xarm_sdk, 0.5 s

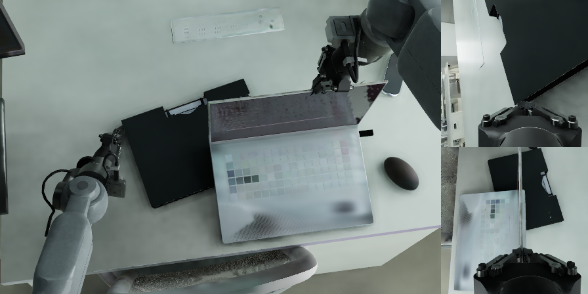R 644 -286 293, 7 26 -96, 100 -2 7, 5. L 762 124 16, 79 -29 -54, -51 19 -84, 0. Camera 177 -24 1247, 37 -6 -93, -16 -99 0
right.set_servo_cartesian([643.9, -285.7, 292.9, 176.0, -15.1, 90.0])
right.set_gripper_position(43)
left.set_servo_cartesian([762.2, 123.9, 16.2, -122.8, 0.1, -110.4])
left.set_gripper_position(0)

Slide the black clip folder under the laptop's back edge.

right.set_servo_cartesian([643.8, -285.7, 293.0, 176.1, -15.1, 90.0])
right.set_gripper_position(0)
left.set_servo_cartesian([780.6, 94.7, 15.6, -122.9, 0.0, -112.2])
